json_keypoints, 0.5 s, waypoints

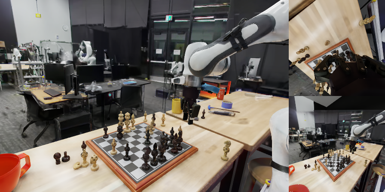R 393 -141 137, -2 1 -100, -87 49 2, 46. Camera 28 472 418, 72 -65 -25, -66 -75 5
{"arm": {"points": [395.0, -142.3, 256.7, 421.6, -157.8, 136.1, 364.1, -125.1, 137.4]}}

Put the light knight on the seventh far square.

{"arm": {"points": [227.7, -198.9, 234.7, 250.0, -221.5, 114.4, 203.5, -174.8, 115.0]}}
